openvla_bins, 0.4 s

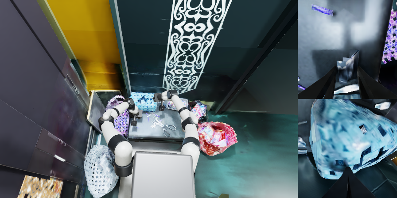R 38 -3 1425, -56 13 82, -82 8 -57, 0. L -105 158 1448, -1 51 86, -99 -10 5, 35. Camera 1340, 0 -51 -86

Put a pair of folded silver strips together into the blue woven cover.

128 128 128 128 128 128 0 128 127 128 129 127 127 69
